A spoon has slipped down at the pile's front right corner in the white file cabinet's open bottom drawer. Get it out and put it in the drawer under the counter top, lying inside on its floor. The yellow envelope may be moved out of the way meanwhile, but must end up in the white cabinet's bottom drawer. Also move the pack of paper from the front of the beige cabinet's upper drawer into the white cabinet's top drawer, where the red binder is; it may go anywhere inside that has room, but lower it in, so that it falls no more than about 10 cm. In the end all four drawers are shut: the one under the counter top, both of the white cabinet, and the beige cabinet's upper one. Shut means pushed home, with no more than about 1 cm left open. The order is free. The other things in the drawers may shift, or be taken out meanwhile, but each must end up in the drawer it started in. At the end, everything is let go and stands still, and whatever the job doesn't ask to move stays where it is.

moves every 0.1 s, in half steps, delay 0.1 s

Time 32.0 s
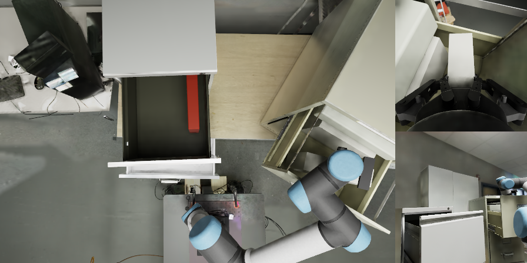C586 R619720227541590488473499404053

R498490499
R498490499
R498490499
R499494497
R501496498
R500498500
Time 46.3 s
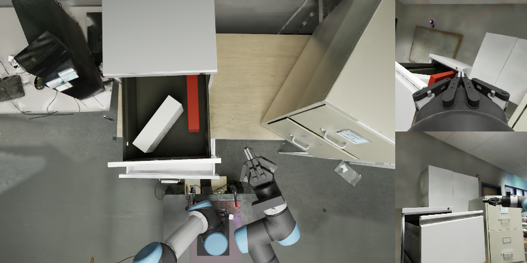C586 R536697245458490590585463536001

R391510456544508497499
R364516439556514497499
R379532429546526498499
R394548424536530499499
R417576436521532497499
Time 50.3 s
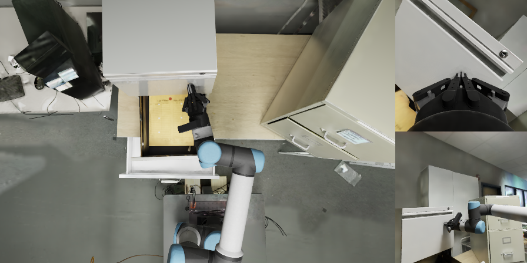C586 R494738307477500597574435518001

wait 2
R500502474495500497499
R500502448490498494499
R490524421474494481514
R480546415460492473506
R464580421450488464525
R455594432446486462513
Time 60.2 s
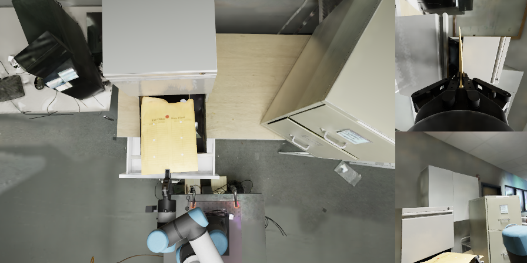C586 R468772221500518598494402518005

R485440453548484499495
R477422476547484496495
R474390500536484494495
R474374507525486494495
R483354508505492496495
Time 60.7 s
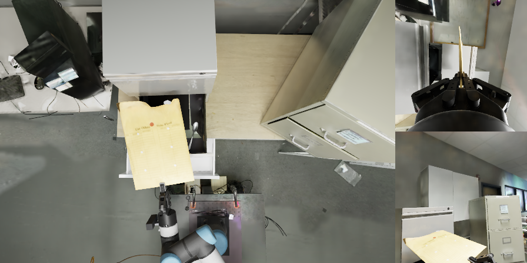C586 R463754212488484598492402483005

R487354501490496496495
R495352492474502496495
R500354488467504496495
R507354481465508499495
R511356479465512499495
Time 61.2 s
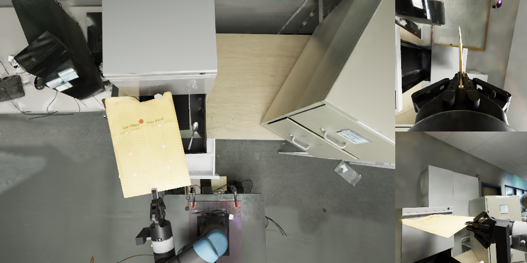C586 R462721211487498599490401496006

R515368483475518503495
R519378493483522504495
R514406527501526506495
R508424555510528504495
R505462602513526501495
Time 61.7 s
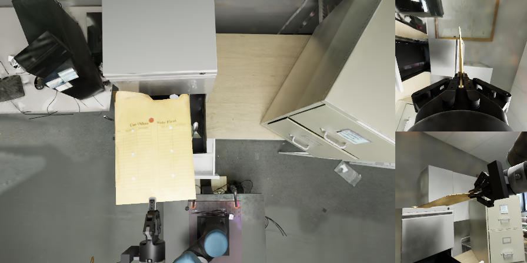C586 R465693211503510599493401511005

R505478628512522500495
R507502651508512498495
R507508651507506500495
R511516653506498499495
R512516654504496500495
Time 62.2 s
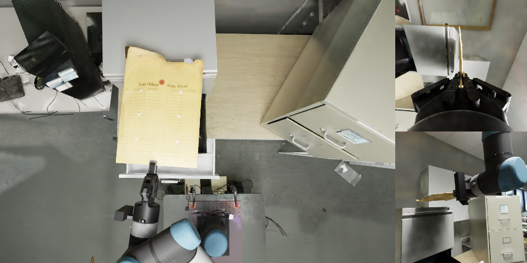C586 R467690241514502599495400503006

R513518652504492500495
R513518652505490503495
R512522651504486505495
R511522653503484507495
R507528636501484506495
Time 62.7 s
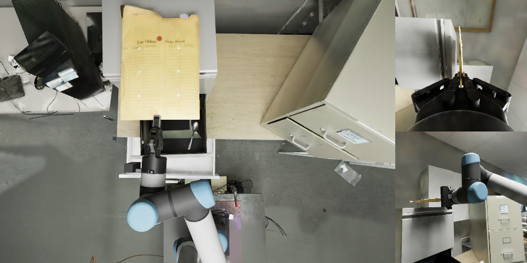C586 R469693275506499600497400499006

R505530621501484506495
R502534595500490504495
R503538582
R500538552
R502538534
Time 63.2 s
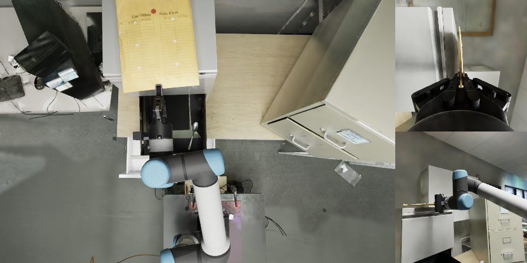C586 R470701298498499600500400499006

R500524514
R502512508
R502502504500500500530
R502502504500500500530
R501502503500500500530
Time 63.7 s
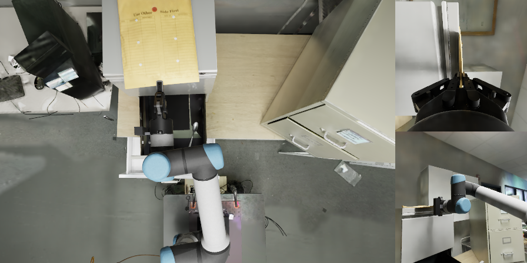C586 R470704301498499600500400499011

R501504503500502500518
R501502503500502500505
hold
hold
hold
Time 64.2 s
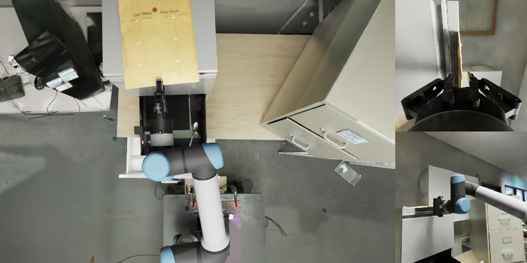C586 R470704302499498600500400498035

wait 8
R501500468
R501500434
R505506404493508507500
R507510398485516517500
R516548406475528529500
R521578417469536538500
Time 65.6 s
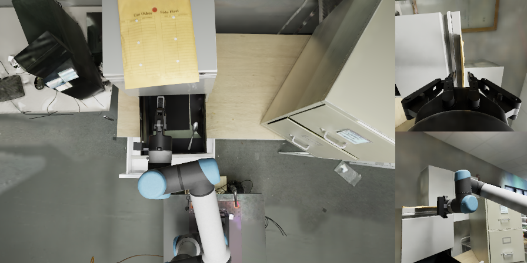C586 R471707286505505600507400505035

R529614438465542542500
R531626451465544542500
R534640465466544540494
R533644469466544540494
R533648473464544539492
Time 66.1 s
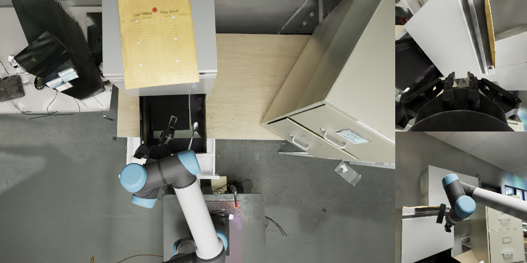C586 R478734273530537588542412523032

R530650474465544537500
R531650477466546535500
R531652477466548535500
R530652479465548537500
R528652478465548537500
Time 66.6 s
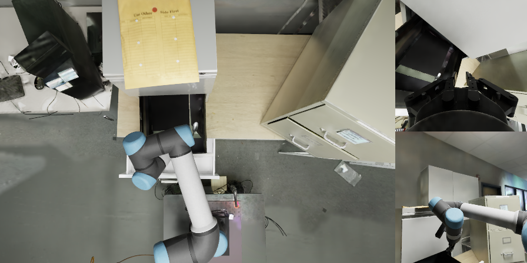C586 R484768267541569559574436523027

R526650476466548535500
R525650475466550535500
R524652477469548535500
R521652478471548536500
R515650479477544533500
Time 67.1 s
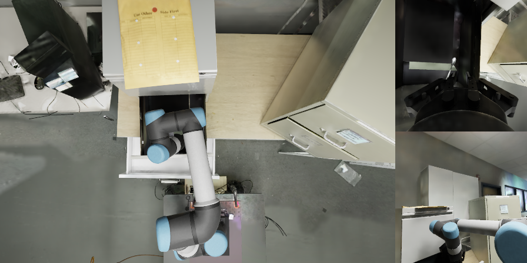C586 R490803262534591523593465504027

R513648480483542534500
R507630488492528524500
R504612493498516515500
R501588498501506503500
R503580499
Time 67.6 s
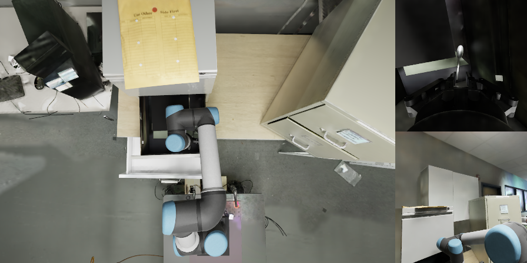C586 R491833259519598508597483484027

R503546499
R503522499
hold
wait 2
R508528510501512503492
R515556521502524504492
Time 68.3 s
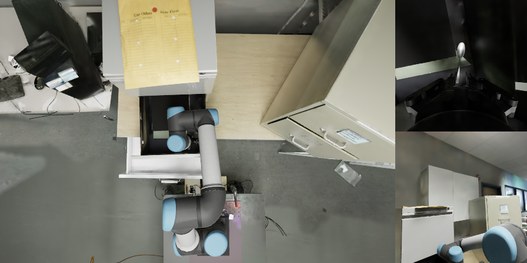C586 R492841259519598508597483482027

R513570520503524502491
R505562515502516501500
R499544506
R497532505
R499518502
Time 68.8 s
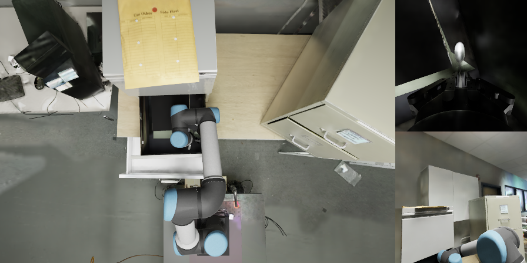C586 R493853262519598507594484470017

R499514502
R498508499500500500493
R498506499500500500493
R498504499500500500489
R500504500500500500495
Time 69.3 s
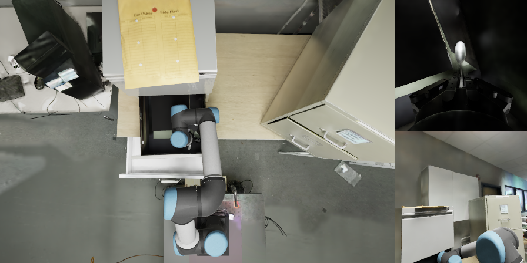C586 R493856262519598507594484470011

R500504500500500500490
R500504500500500500493
R500504500500500500494
R500504500500500500494
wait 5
R503482499
R506462499
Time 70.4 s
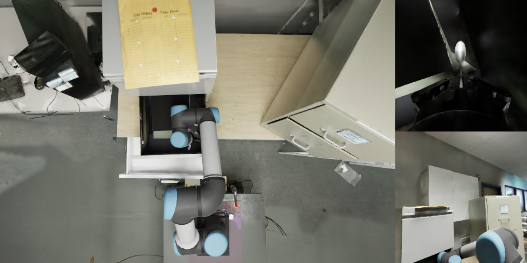C586 R493856262519598507594484470007

R506434499
R504422500
R502422501
R502434501
R502460501
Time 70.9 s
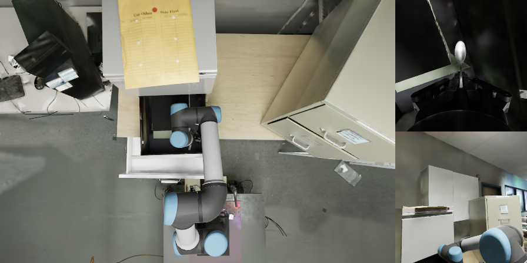C586 R494842262519598506594484470007

R501480503
R501494503
R501494503
R500496500
R500496500
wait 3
R496470502502508501494
R495444504503516502494
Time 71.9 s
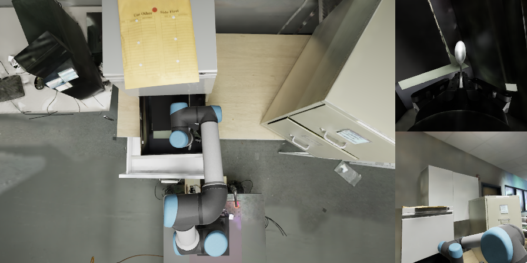C586 R494838262519598507594484469007

R486400510507524507494
R479378511510528511494
R476356511510530518494
R480354509508530521494
R493350500507528526494
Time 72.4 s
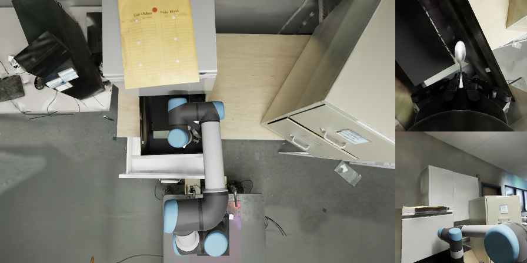C586 R490813264512599509587494451007

R501350494510530525494
R514358466512532526494
R518366448512532526494
R524400409511528524494
R526426387511526521494
